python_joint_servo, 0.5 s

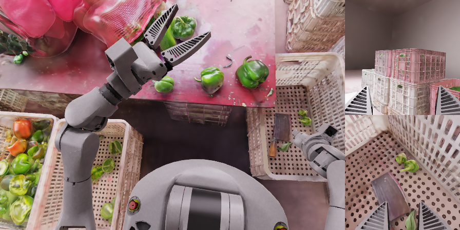R joints -47 -11 11 -80 42 -52 -29, 523 -387 -200, 43 -15 -89, -51 -86 -10, 50. L joints 50 17 -7 -121 -27 27 -35, 624 87 361, 74 -66 11, -67 -74 5, 108. Camera 269 19 772, 28 17 -94, 15 -98 -13
right.servo_j([-0.817, -0.186, 0.196, -1.388, 0.727, -0.914, -0.510])
right.gripper.move(0.050)
left.servo_j([0.873, 0.297, -0.114, -2.105, -0.471, 0.478, -0.607])
left.gripper.move(0.108)

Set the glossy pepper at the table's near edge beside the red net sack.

right.servo_j([-0.945, -0.186, 0.241, -1.883, 0.817, -1.200, -0.666])
right.gripper.move(0.051)
left.gripper.move(0.110)
